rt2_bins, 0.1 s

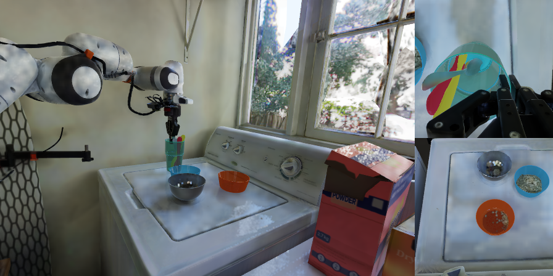R 658 387 138, 1 -1 -100, 11 99 -1, 4. Camera 252 -489 326, 56 81 -17, 83 -56 6

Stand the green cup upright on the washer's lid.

0 128 128 128 128 128 128 244
